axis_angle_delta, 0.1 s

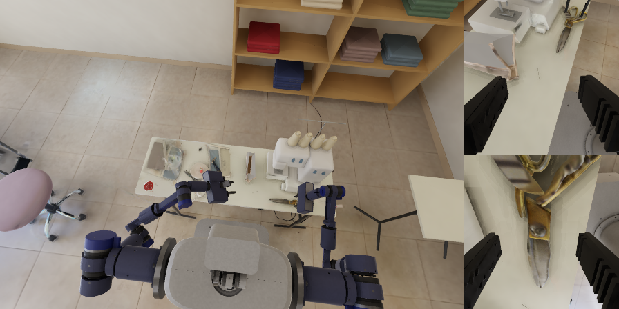R 386 -340 64, 7 17 -98, -100 6 -6, 48. L 372 24 231, 26 -73 -63, -94 -34 0, 46. Camera 19 9 1312, 44 3 -90, 11 -99 2

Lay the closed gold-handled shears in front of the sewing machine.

right position: -0.5 0.0 1.2; rotation: -0.46 0.22 -0.86 0.4; gripper: 4.8
left position: 0.0 0.0 0.0; rotation: 0.20 -0.82 -0.53 0.1
